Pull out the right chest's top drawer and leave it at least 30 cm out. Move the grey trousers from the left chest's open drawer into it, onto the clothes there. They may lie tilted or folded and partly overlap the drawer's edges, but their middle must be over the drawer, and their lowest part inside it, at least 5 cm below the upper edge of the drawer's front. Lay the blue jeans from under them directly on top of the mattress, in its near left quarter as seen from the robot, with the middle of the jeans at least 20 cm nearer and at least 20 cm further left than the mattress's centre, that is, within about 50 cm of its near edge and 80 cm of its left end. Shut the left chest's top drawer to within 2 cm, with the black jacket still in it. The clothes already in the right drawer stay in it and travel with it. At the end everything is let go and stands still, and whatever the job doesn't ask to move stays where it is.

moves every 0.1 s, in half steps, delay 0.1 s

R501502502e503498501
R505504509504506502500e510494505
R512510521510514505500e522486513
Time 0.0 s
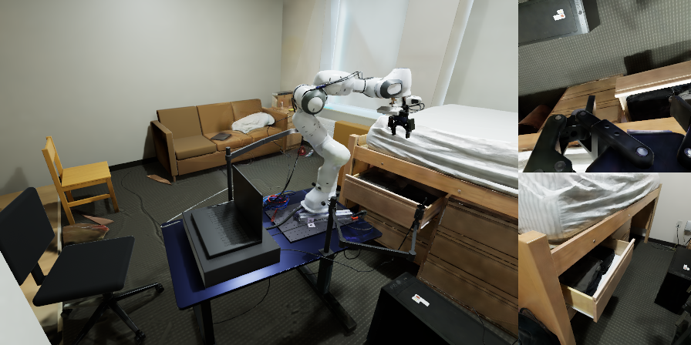C526 R688610582517598495469510594088e557554563

R522516533517522509500e539476521
R536520548523532512500e557466533
R551524558528542516500e578458544
R565528566531552521500e598452553
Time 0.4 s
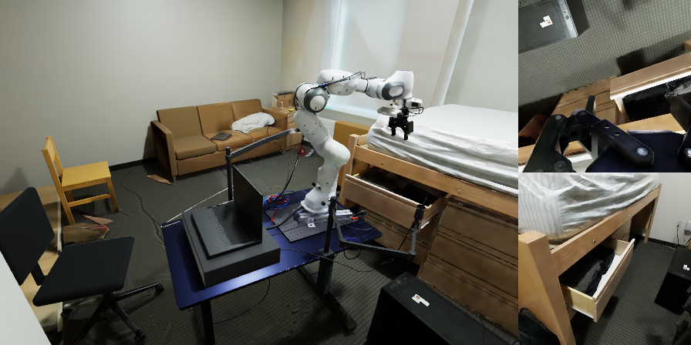C526 R690614588512599504480499598088e563552566

R580534573536560525500e620450559
R593542580539566530500e638452559
R606550586542574535500e655458558
R618558587545580540500e671468555
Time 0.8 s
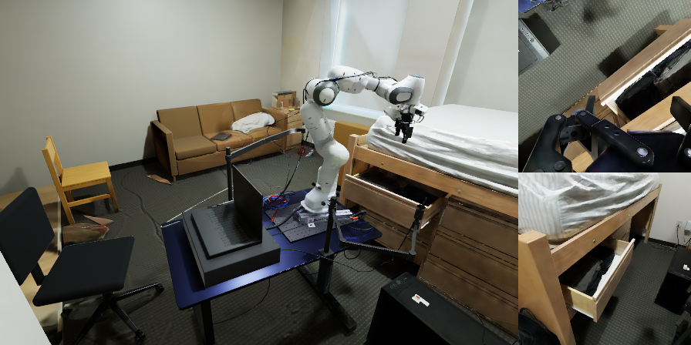C526 R699621599503598522513478597088e577546572

R631566589547588546500e686480549
R643576586551592553500e697494540
R653584583552598559500e706510527
R665592575554600563500e711528517
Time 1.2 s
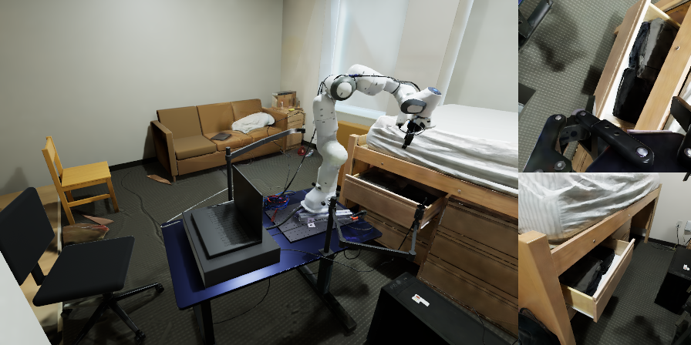C526 R713630611496590544553465577088e597544577

R671602567556604569500e711546505
R678608554559606574500e707566494
R681616540562606579500e701584481
R682622523564606583500e693600467
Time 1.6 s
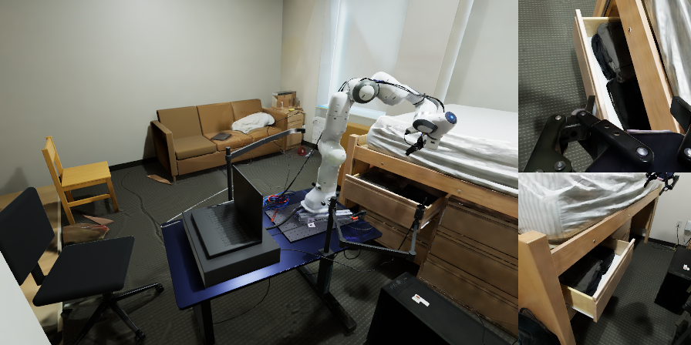C526 R737649622500569572596479520088e628551578

R681628505568606585500e680616457
R678636488569604587500e664630447
R669640470572602588500e647640441
R660646455575598585500e629648436
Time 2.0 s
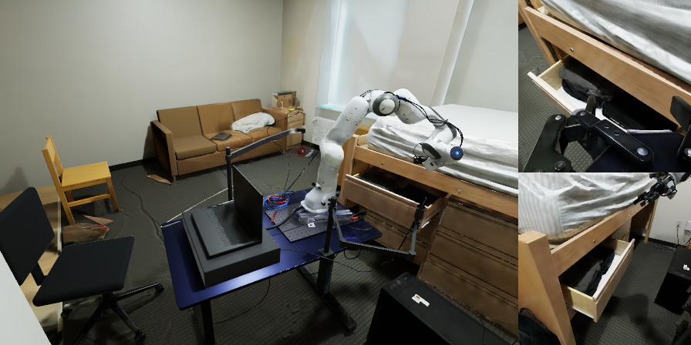C526 R759670621519546587591524467088e651566572

R646648440576596583500e611652433
R631652427576592580500e592654432
R616652418576588575500e576654436
R602648413575582569500e559650439
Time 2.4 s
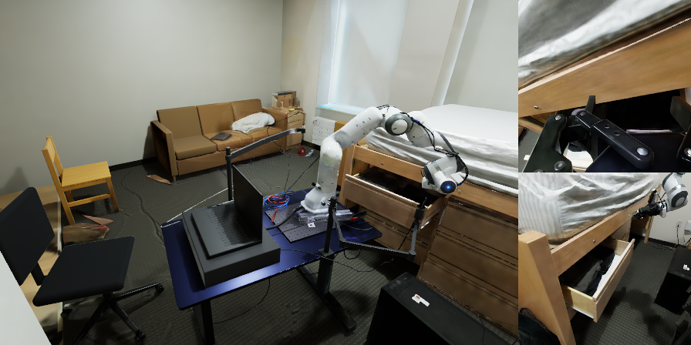C526 R774691612543529585556566449088e665583565

R585644413572576564500e546642444
R570634415567570557500e533632450
R556624419561562550500e522620456
R546608425554554542500e513604464
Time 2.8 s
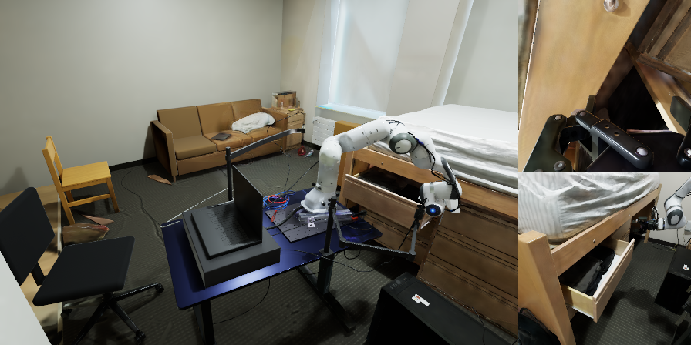C526 R783716598568519571508594467088e672604557

R537590438545546536500e508588471
R533568450535536528500e505568478
R528544465525526518500e502548485
R524520478515516510500e502530492
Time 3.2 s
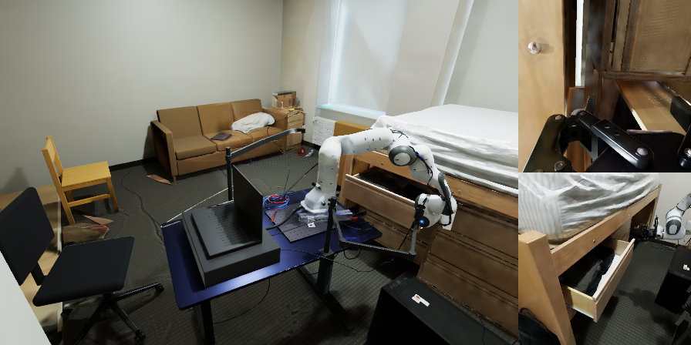C526 R784727591577518561490598484088e673614553

R522506487509510506500
R520500490505508504500
R518498491504506502500
R516500492504506502500
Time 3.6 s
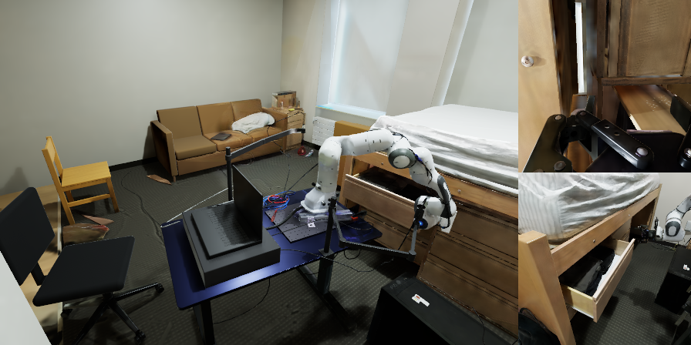C526 R786729590578517560487598488088e673616552

R514502492504506502500
R512502493502506503500
R507502496
R503502498
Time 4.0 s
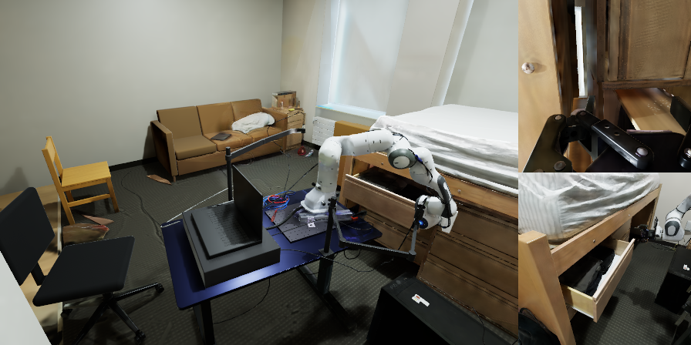C526 R787729589580518558486598489088e673617552

hold
hold
hold
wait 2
R523502519501500497460
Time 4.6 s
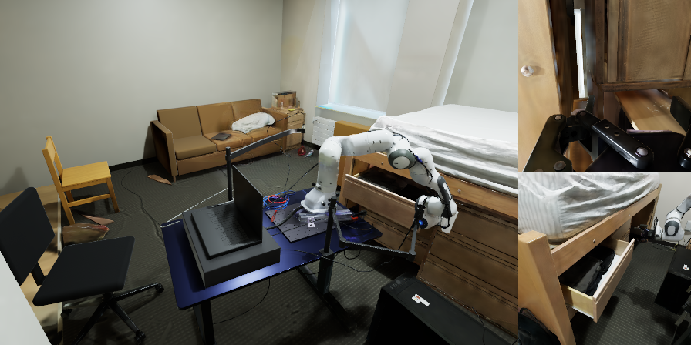C526 R787729589580518557485598490088e673618553

R546506538502500496460
R565510554502500496460
R575518567502500496460
R581522572501500495460
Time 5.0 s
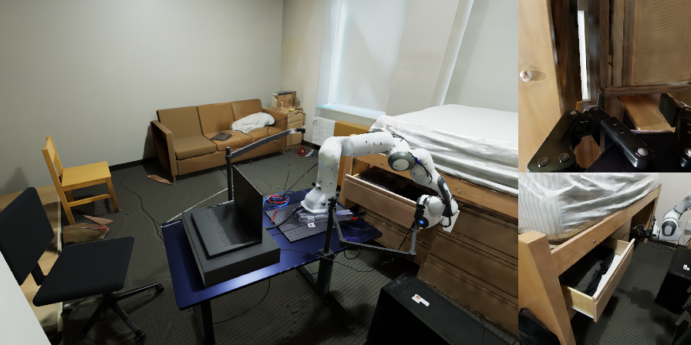C526 R794729594581515557487599492058e674622556

R584524573501500495469
R582524565501500495477
R577522558500500496486
R557518540501500497495
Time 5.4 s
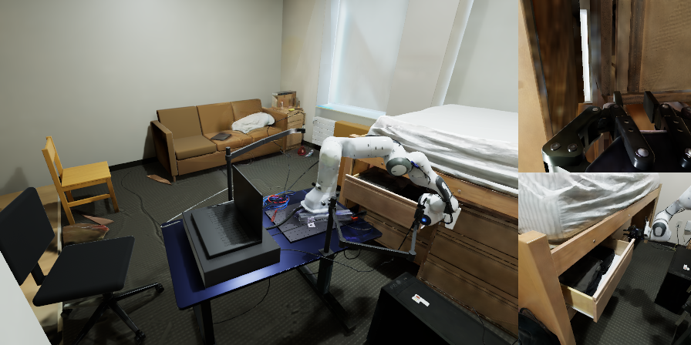C526 R804730603581513557489599493028e676631562

R551514534
R547510532
R537508527
R535506530
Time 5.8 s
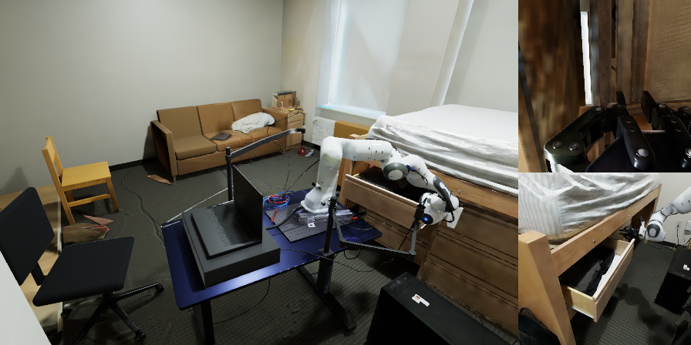C526 R811732607582512556489599495025e676640569

R529508532496496498500
R522506529496494498500
R520506530495494499500
R518506529495492499500
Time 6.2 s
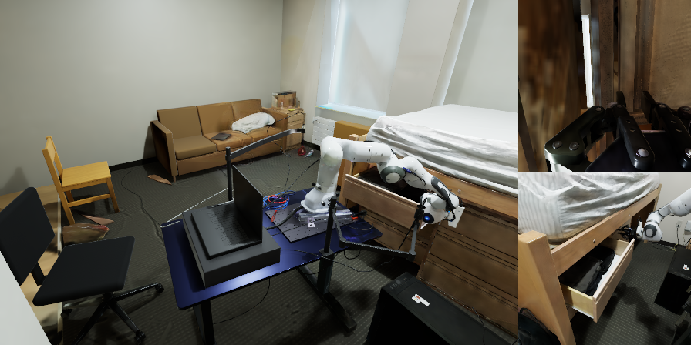C526 R815732609583512554489599496025e675645572

R512506528495492499500
R510506529495492499500
R510506532495492499500
R509504530495490499500
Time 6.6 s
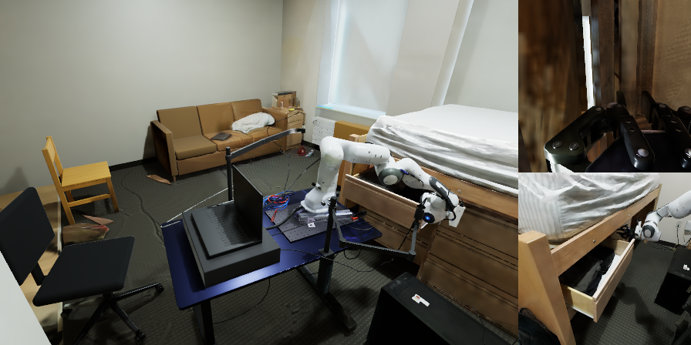C526 R817732610584511554489599496025e673651575

R507504531493490500500
R507504531493490500500
R504504530492490498500
R500502528493490497500
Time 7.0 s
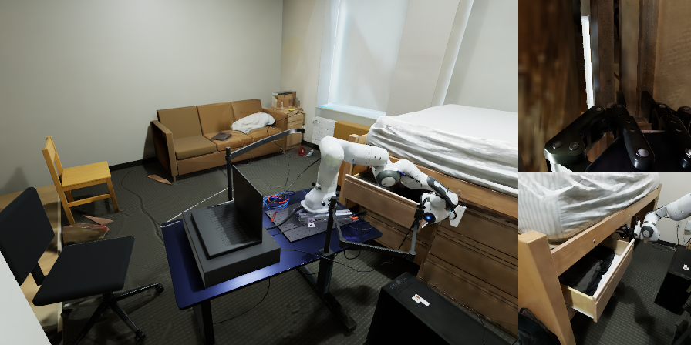C526 R819732611583512554489599496025e672655578

R498502527493492497500
R497502525495492499500
R497502523495492499500
R497500523495492499500
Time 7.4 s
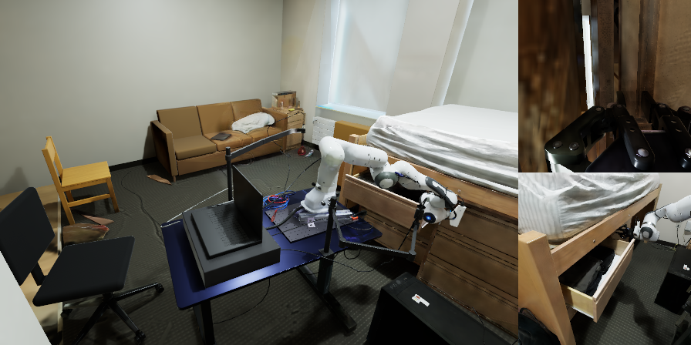C526 R819732611583511554490599496025e671658579

R495502522496492500500
R494508518496494500500
R494510509
R496508500
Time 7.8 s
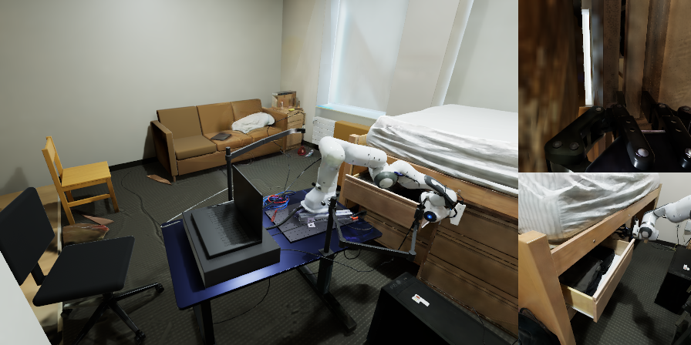C526 R819731614582512557491599493025e670658580

R494514494
R494514494
R495512496
R492516498e502496499
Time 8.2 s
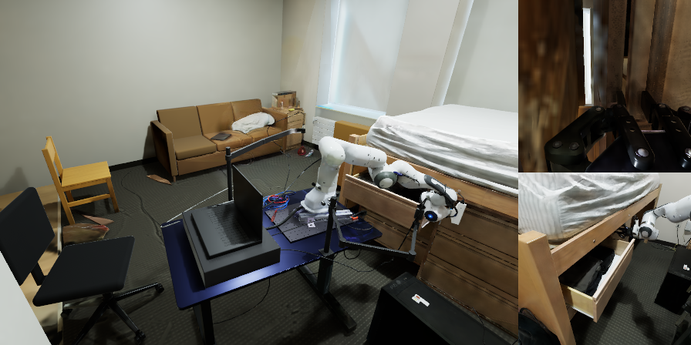C526 R820730614581511557491599492025e670659581

R490520499e503496501
R492512502
R500494504
R507478500
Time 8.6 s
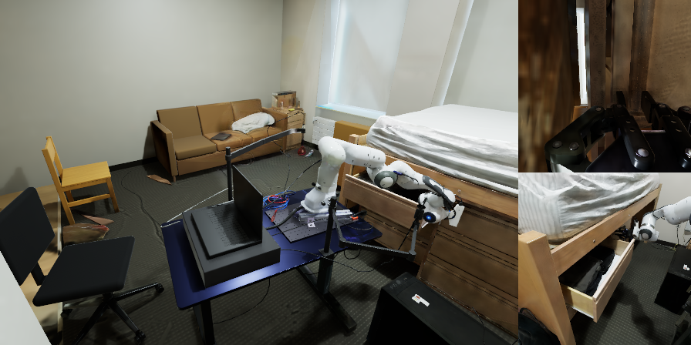C526 R817737615581515557488599492025e670660581

R515468493
R513472490
R512476493
R509484495
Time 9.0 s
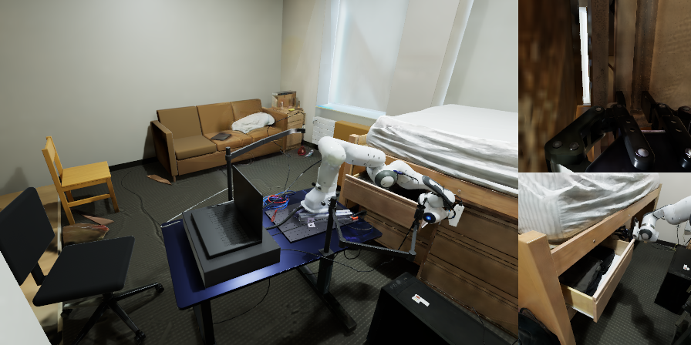C526 R818734615581512557490599493025e670660581

R502494496
hold
R496506498
R497506499
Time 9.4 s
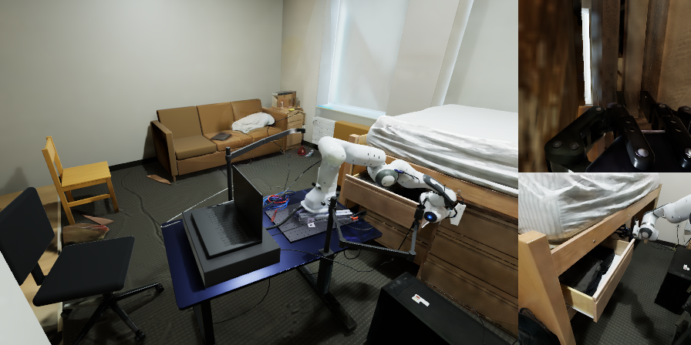C526 R819732614581512557490599493025e670659581

hold
R499500505
R498498508
R499498510
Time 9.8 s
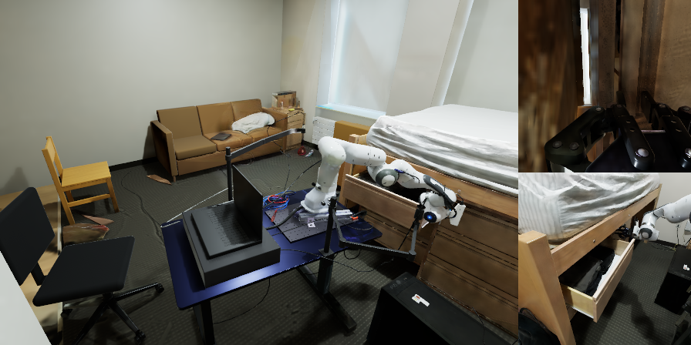C526 R818733614581512557490599493025e671658581

R498498513500498500500
R499498514
R499498517
R498500520
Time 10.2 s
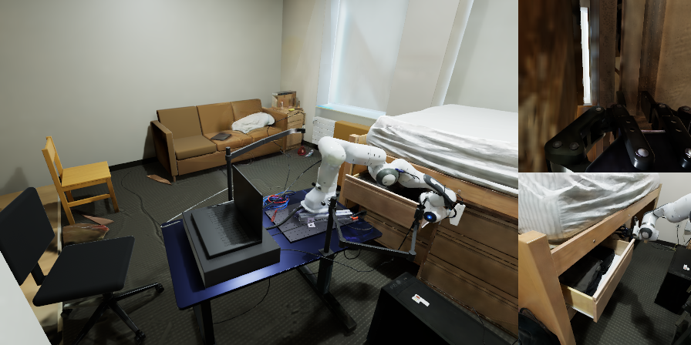C526 R818733615581512557490599493025e671657581

R497500523
R497500523
R499500522500498500500
R498500520
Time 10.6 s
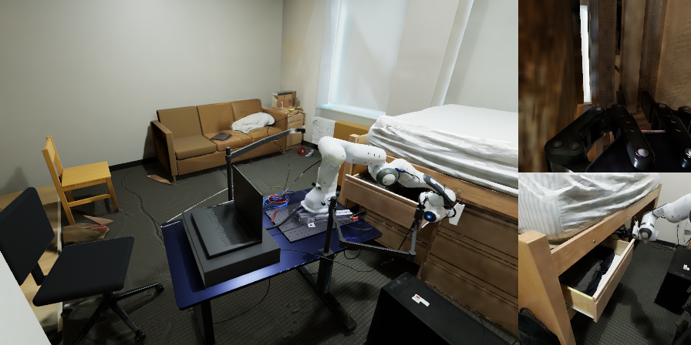C526 R818733616581513558490599493025e671657581

R498502520
R498502520
R499502522500498500500
R498504520e488522512
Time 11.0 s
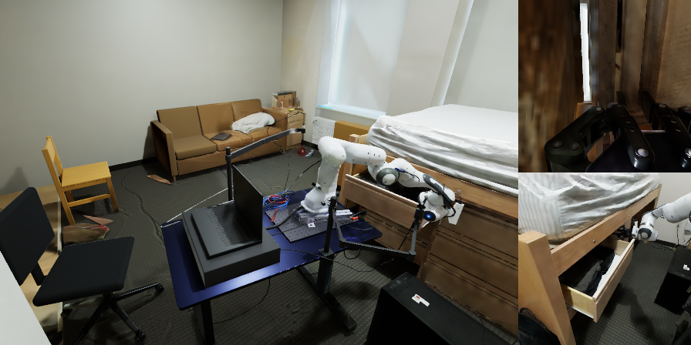C526 R818733618580513558490599493025e671657582

R500504519
R499504514
R499504514
R499504514
R499504514
R499504514
R499504514
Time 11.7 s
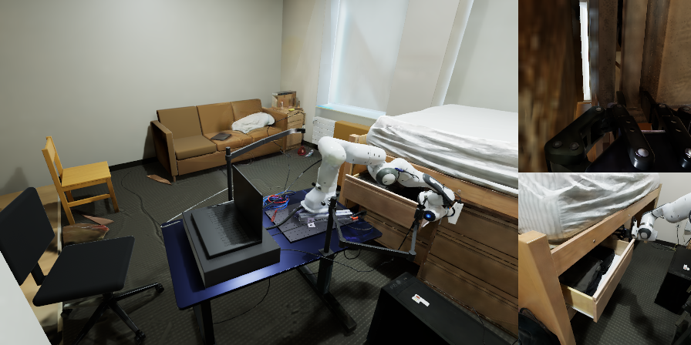C526 R817733619580513559490599492025e671657582

R500502512
R503500505
R503500505
R503500505
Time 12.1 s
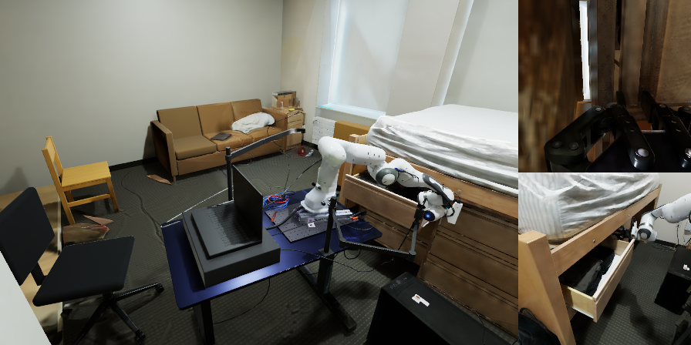C526 R817733620580513559490599493026e671658583

R503498505
R504498507
R504498507
R504498507500500500495
R504498507500500500495
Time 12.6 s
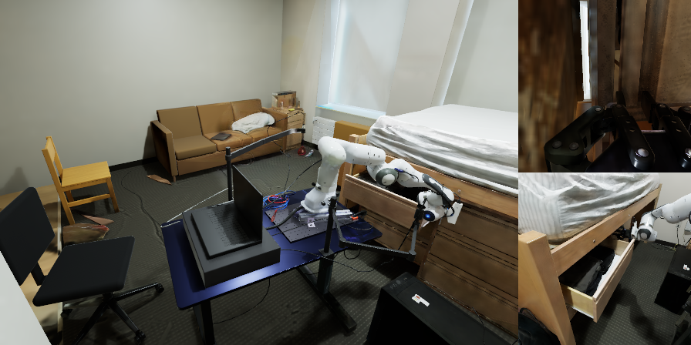C526 R817733620580512559490599493025e671658583

R504498507500500500495
R498496504e512472504
R498496504
R498496504
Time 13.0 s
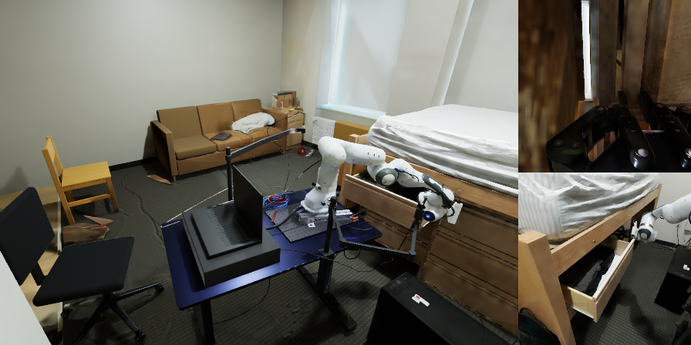C526 R817733620580511559491599493022e671658583

R498496504499500503494
R498496504499498503494
R498496504499498503494
R499496505
